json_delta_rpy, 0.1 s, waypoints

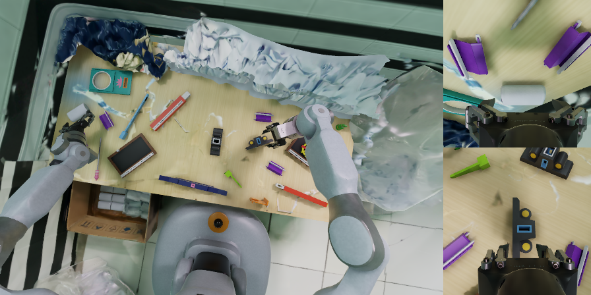R 593 -146 30, -16 30 -94, 89 46 0, 49. L 571 660 42, 52 50 -69, -67 74 3, 101. Camera 473 15 987, 6 2 -100, 15 -99 -1

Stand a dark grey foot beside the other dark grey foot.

{"right": {"position": {"x": -0.1, "y": 0.2, "z": -3.9}, "rotation": {"roll": 0.3, "pitch": -0.2, "yaw": -0.7}, "grip": 0.48}}
